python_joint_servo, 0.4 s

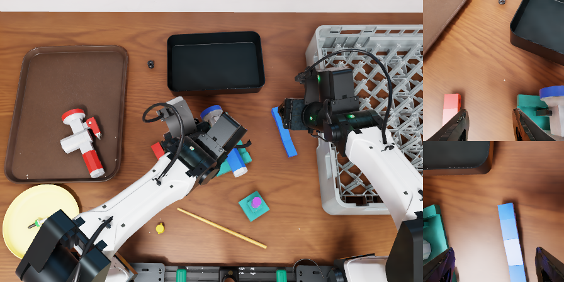R joints 12 90 59 -25 -11 11, 381 -148 129, 50 29 -82, 13 -96 -26, 59. L joints -42 89 59 -40 -41 -64, 322 116 149, 64 33 -69, 48 -88 4, 32. Camera 29 38 898, 34 1 -94, 1 -100 0
right.servo_j([0.201, 1.570, 1.025, -0.443, -0.190, 0.188])
right.gripper.move(0.059)
left.servo_j([-0.741, 1.558, 1.031, -0.694, -0.723, -1.114])
left.gripper.move(0.032)

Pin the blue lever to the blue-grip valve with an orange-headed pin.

right.servo_j([0.271, 1.654, 1.110, -0.548, -0.068, 0.083])
right.gripper.move(0.060)
left.servo_j([-0.567, 1.420, 0.931, -0.599, -0.645, -0.884])
